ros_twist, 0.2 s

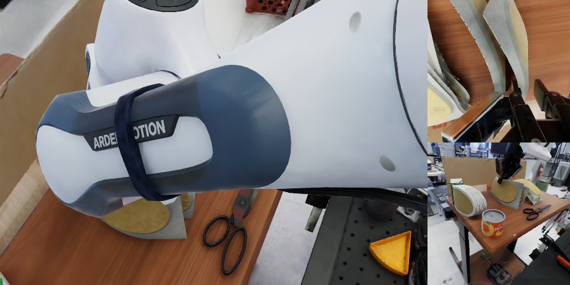R 635 98 94, 28 10 -95, 5 99 12, 24. Camera 363 353 670, 23 -54 -81, -92 -40 0

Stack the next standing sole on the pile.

twist: {linear: {x: -0.003, y: -0.001, z: -0.001}, angular: {x: 0.00, y: 0.00, z: 0.00}}
gripper: {position: 0.024}
